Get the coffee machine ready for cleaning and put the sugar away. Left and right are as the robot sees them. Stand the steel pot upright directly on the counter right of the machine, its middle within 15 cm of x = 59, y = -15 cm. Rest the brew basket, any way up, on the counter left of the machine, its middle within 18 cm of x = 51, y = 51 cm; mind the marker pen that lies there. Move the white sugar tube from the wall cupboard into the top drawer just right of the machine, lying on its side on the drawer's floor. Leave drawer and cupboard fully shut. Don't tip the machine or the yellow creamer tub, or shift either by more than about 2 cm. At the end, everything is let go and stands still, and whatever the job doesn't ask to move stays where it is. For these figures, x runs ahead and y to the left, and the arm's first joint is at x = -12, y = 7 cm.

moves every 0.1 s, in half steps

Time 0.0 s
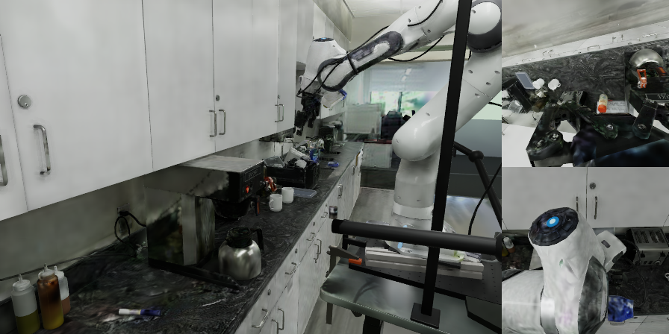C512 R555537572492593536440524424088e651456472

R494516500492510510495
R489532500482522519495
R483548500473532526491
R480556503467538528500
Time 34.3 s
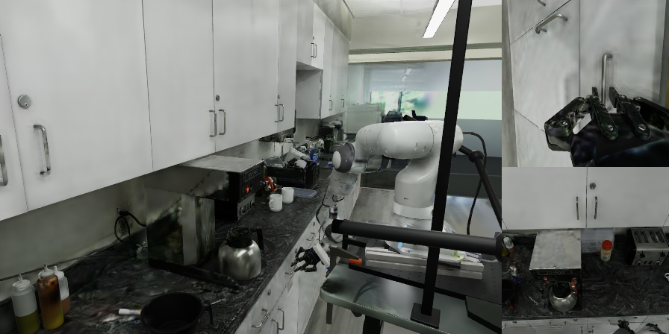C512 R555708619420560507443422525027e610561567

hold
hold
hold
hold
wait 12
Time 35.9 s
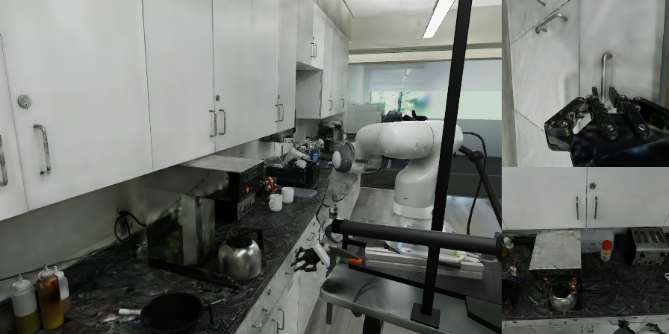C512 R555708619420560507443422526027e610561567

hold
hold
hold
hold
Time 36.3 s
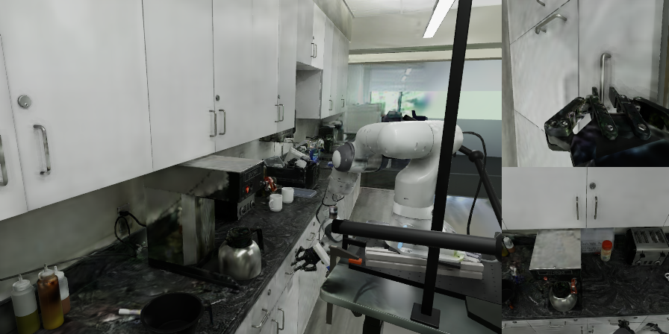C512 R555708619420560507443422526027e610561568

hold
hold
R500502500500500500474
R500502500500500500474
R500502500500500500476
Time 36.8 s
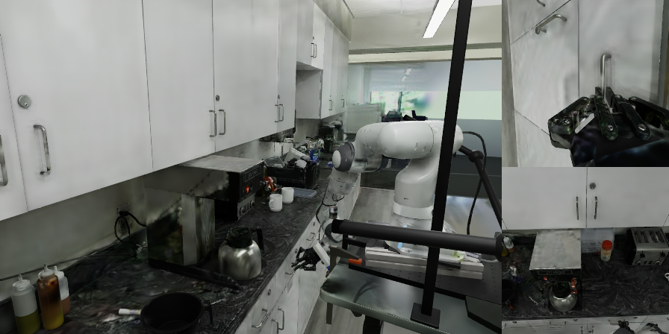C512 R555708619421560507443422526011e610560568

R500502500500500500486
R497498501502500501492
R497498501502500501492
R497498501502500501492
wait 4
R523498490498500499492
R552498477497498497492
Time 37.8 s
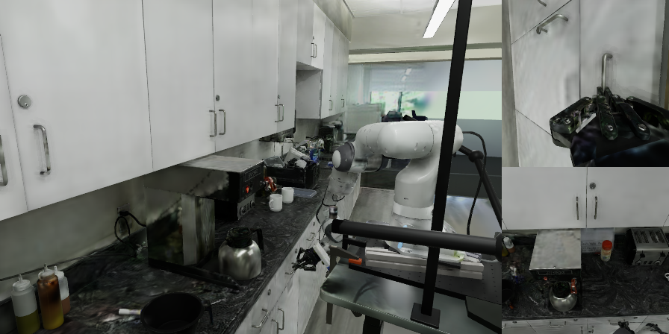C512 R555708619421561507443422526008e610560568

R579498464496498494492
R602500454492496493492
R620500446491496490492
R628500443489496489492
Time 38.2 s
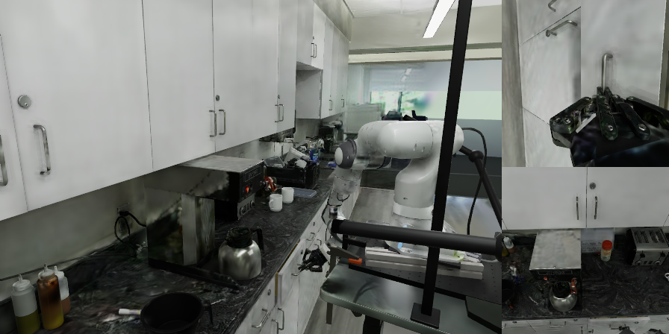C512 R564708615422562506441423526008e613557569

R630500442488496487492
R630500442488494487492
R629500441488494487492
R628500443488492487492
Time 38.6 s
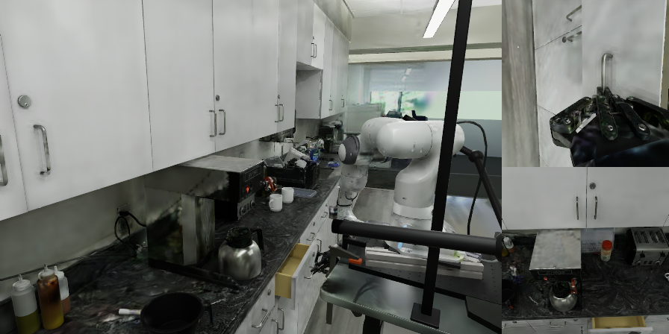C512 R578708609424565504438427528008e617553571

R628500443488492487492
R625500444488494487492e543474511
R620500446490494487492e544476509
R610500451491494490492
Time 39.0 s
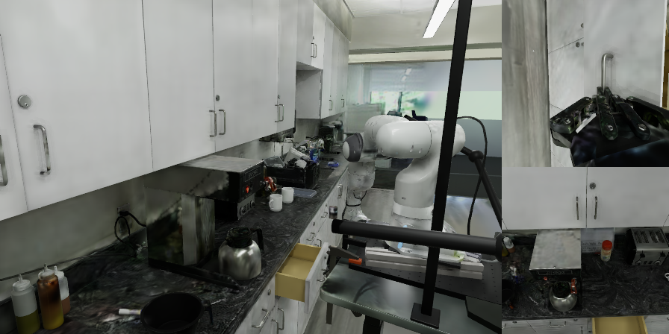C512 R591708603427568502435430530008e622550573

R599500457491494490492
R586500463493494491492
R573500468492494493492
R560500474494494493492
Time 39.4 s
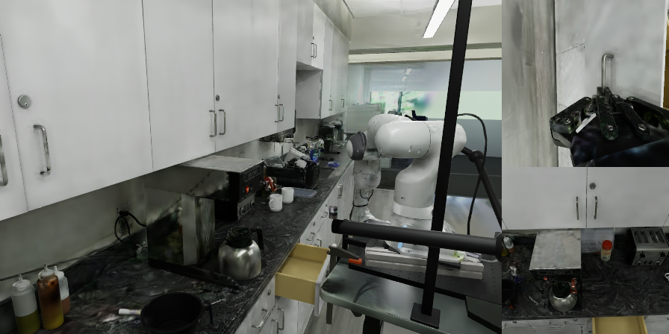C512 R600708599429570500433432531008e626548573

R552500477493494495492
R549500479493494495492
R549500479493494495492
R544500481493494495492e523494501
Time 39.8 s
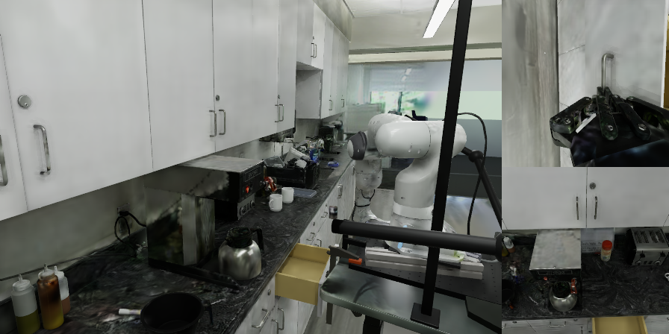C512 R603708598429571500433433531008e627548573

R547500480493494495492e525494501
R549500480493496495492
R543500483493496495492
R536500484495496496492
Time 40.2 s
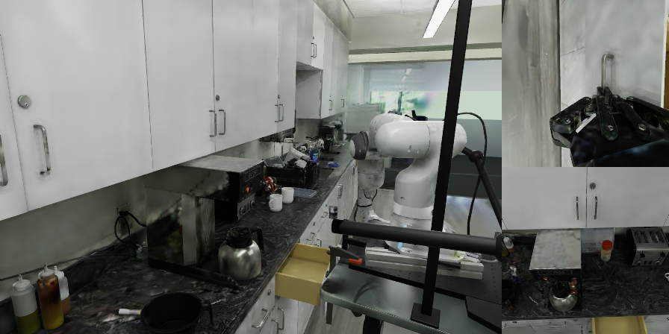C512 R606708596430571499432433531008e628548573

R531500486495496496492
R528500489495496496492
R526500489495496496492
R526500489495496496492
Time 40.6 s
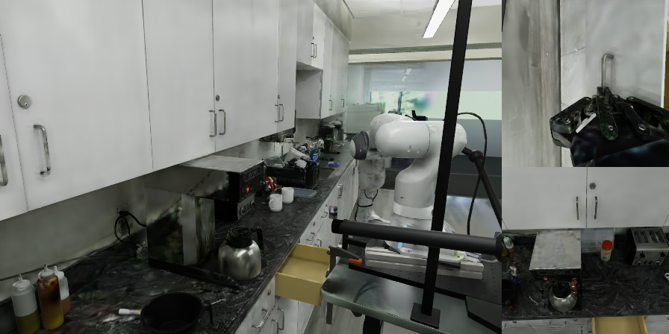C512 R606708596430571499432433530008e629548573

R525500491495498496492
R520500493495498496492
R515500495
R507500498
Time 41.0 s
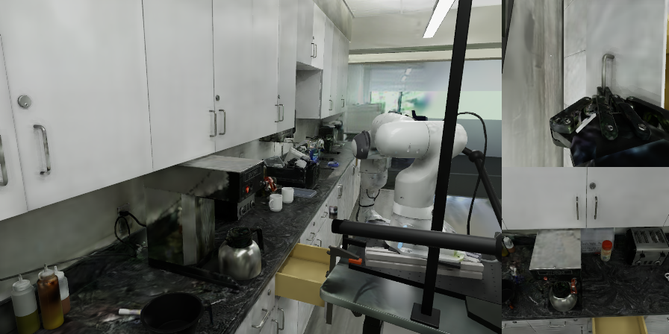C512 R609708595431572497431435530008e631547573

hold
R497500503
R497500503
R497500503
